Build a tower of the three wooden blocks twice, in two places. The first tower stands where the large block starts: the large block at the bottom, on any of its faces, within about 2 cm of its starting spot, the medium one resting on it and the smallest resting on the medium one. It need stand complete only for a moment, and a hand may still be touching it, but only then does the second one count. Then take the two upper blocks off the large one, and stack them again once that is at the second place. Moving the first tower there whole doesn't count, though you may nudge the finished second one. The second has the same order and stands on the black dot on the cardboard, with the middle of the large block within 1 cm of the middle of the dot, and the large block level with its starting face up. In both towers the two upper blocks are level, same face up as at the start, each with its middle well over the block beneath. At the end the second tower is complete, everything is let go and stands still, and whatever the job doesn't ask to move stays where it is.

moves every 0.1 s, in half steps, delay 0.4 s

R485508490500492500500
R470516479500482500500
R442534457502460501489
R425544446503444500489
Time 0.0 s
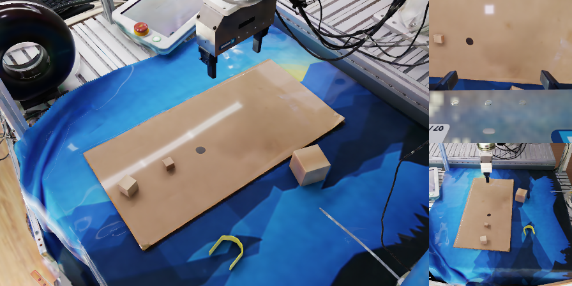C553 R510618394500600498423499436111

R415550437503430500485
R418546439503426500491
R421548442500420500488
R421548442500418500492
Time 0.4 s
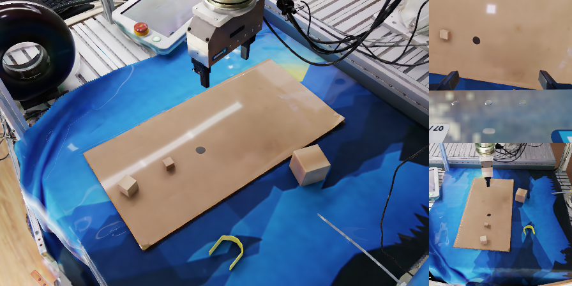C553 R503621389500600498434499425104

R422548443500418500488
R424548442500418500492
R424548444500418500488
R422550443500418500492
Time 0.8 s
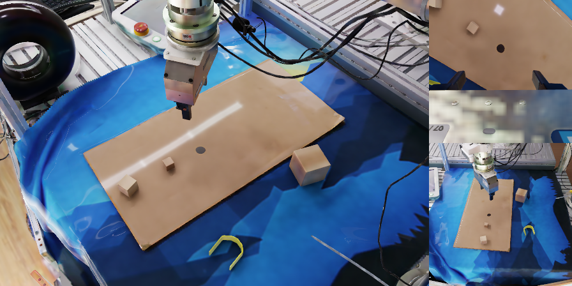C553 R488630378500600500476500403088

R422552443500420500488
R422554440500422500491
R419556441500426500493
R418558442500432500500
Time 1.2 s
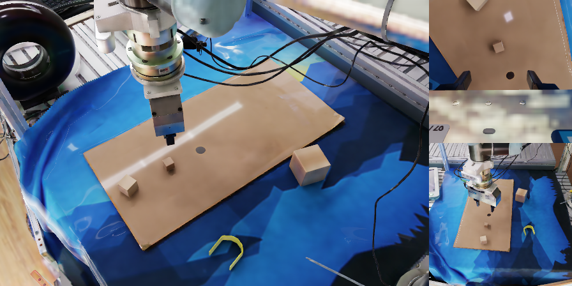C553 R474638368500600500527500404073

R436554455500450500500
R455546469500464500500
R481524486499484502500
R491512492500492500500
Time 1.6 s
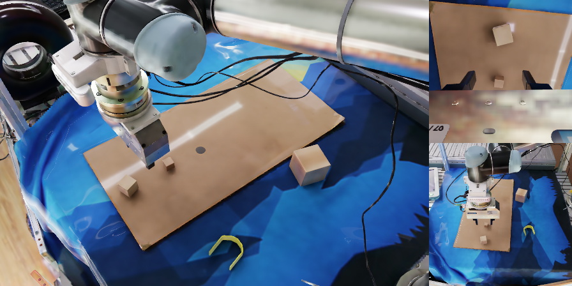C553 R460648357501600500569500428062

hold
hold
hold
hold
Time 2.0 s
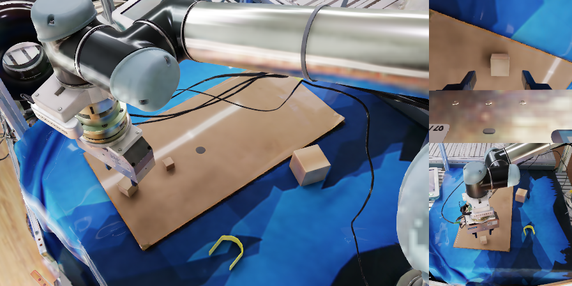C553 R452655352500600500583500444061

R500520503
R502542507
R503558505
R502556504
R502542501
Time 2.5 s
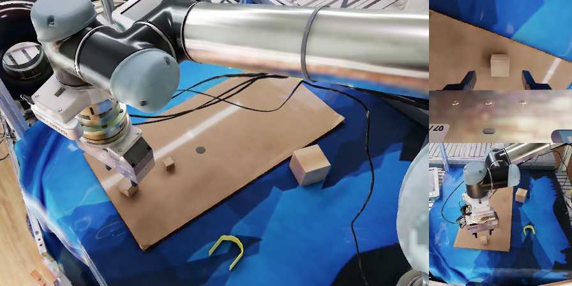C553 R452656352500600500583500444061

R502530501
R503514500500502500460
R502508501500502500460
R502502501500502500460
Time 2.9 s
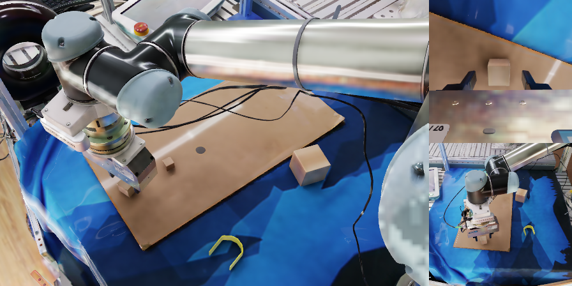C553 R452664353500600500583500444061

R499500502500500500472
R500500500500500500472
R500500500500500500472
R507480501
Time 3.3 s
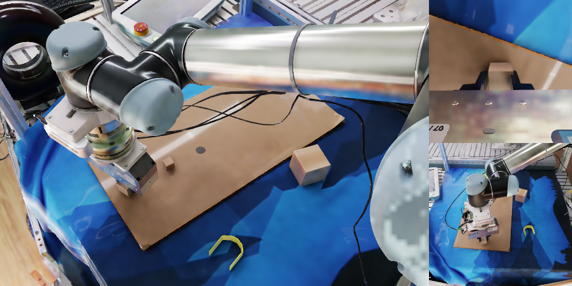C553 R453667352500600500582500443029

R514458502
R559438509500508500490
R596436514500514500490
R636446517500522500490
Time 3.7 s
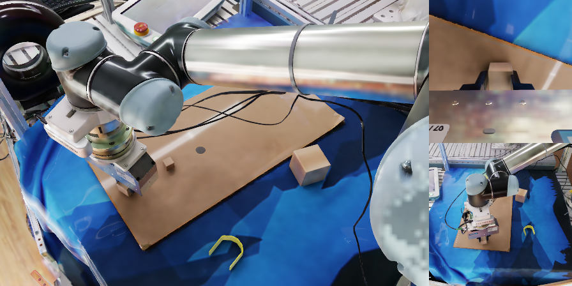C553 R453667352500600500582500443029

R642456517500524500490
R647464516500530500490
R644468517500530500490
R644474517499532502490
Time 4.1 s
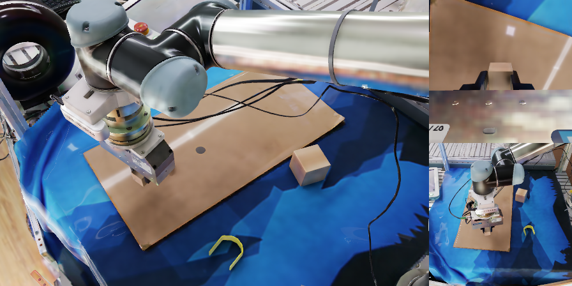C553 R465657354501600500579500438029

R646478518499532502490
R649482518500532500490
R647484516500532500490
R647486516500530500490
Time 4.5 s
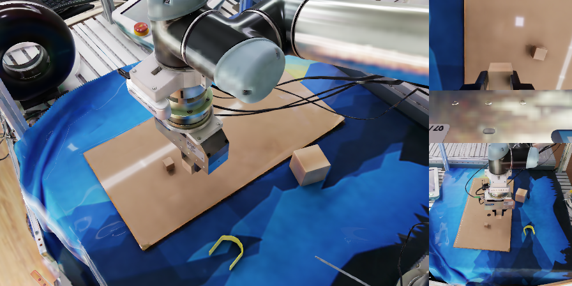C553 R491651357501600500567500425029

R649490518500530500490
R646496518500526500490
R644500517500524500490
R611508512500516500490
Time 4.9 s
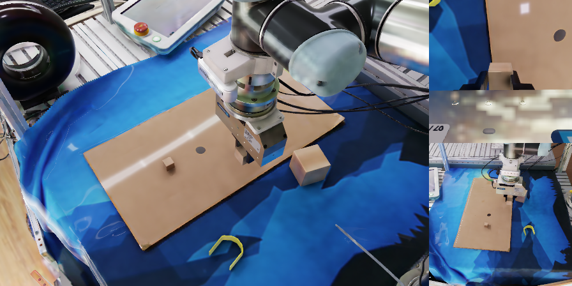C553 R517648361500600500550500413029

R578514507500512500490
R536512502
R517504502
hold
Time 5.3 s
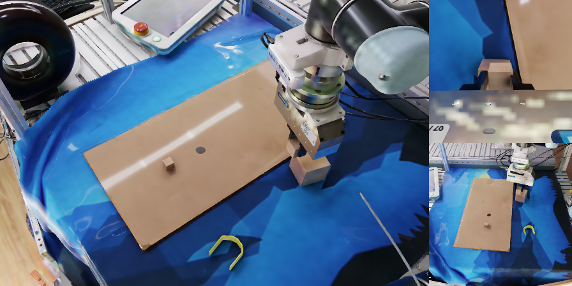C553 R543647364500600500535500406029

hold
hold
R500514500
R502528501
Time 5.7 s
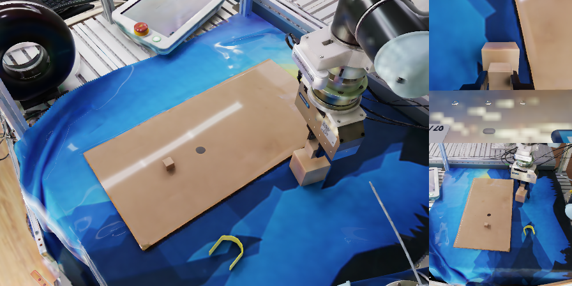C553 R551649365500600500532500405029

R502532501
R502526501
R500514500500498500523
R500508500500498500523
R500502500500500500519
hold
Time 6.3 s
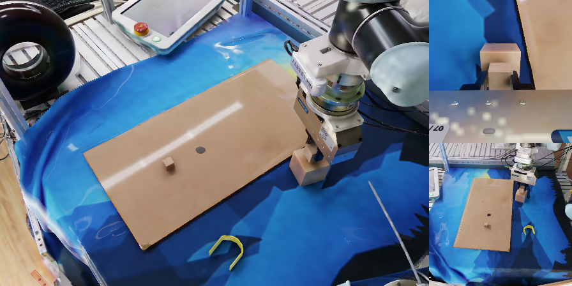C553 R551653365500600500532500405029

hold
hold
R500478500
R500454500
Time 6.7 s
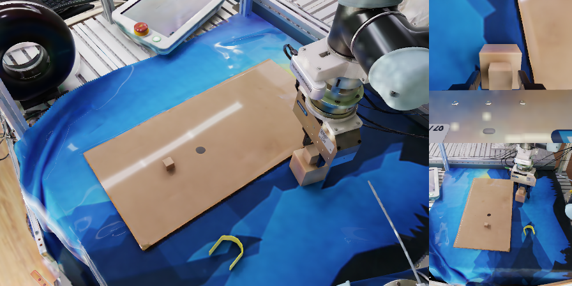C553 R551654365500600500532500405051

R475426502500498500500
R452420503
R401442504500492500500
R370470504500490500500
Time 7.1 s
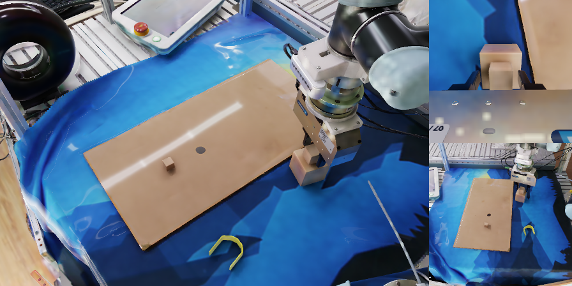C553 R551652365500600499532499405051

R343502504500486500500
R346512507502486501500
R349526506500486500500
R347530505500484500500
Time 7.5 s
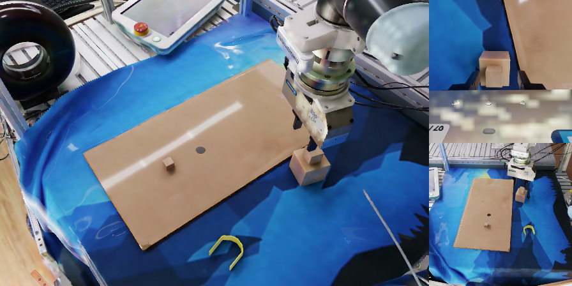C553 R540641365500600499535499406051

R347538505500486500500
R350542505502484501500
R357548506500488500500
R361552504500488500500
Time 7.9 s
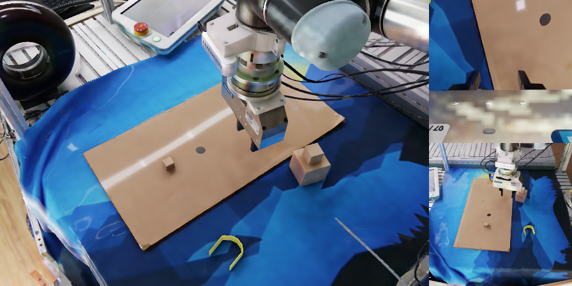C553 R512643366500600499543499410051

R395548505500492500500
R426544502500494500500
R469524502
R486510501
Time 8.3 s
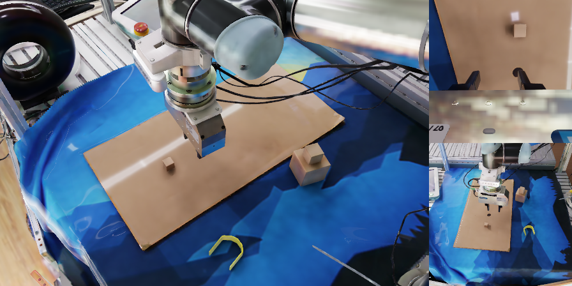C553 R485651367500600499551500414051

hold
hold
R499516502
R500534500502498501500
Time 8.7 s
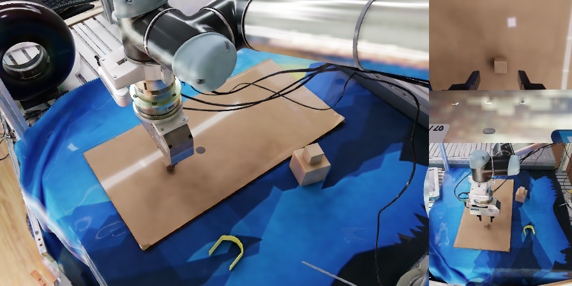C553 R473658367500600499554499416051

R500550500
R501550498
R501538498
R501528498
R501516498500500497460
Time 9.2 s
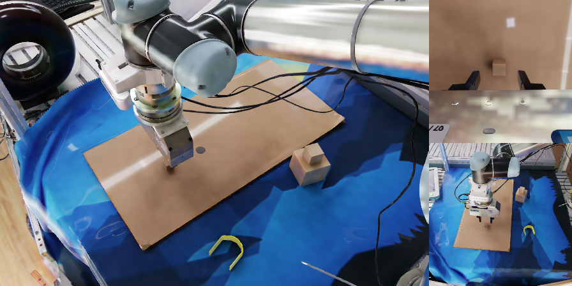C553 R473662368499600500554500416051

R501510498500500497460
R501504498498500499463
R500502497500500500481
R500502497500500500482
